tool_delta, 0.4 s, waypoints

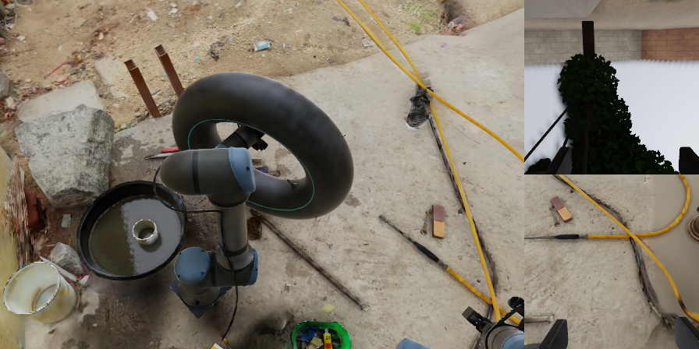R 541 966 201, 36 87 34, 70 -1 -72, 88. L 80 989 963, 70 -10 71, -71 -1 70, 88. Camera 1523, 0 83 56, 100 0 0

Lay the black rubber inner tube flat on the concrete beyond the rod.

L507497502501500500500
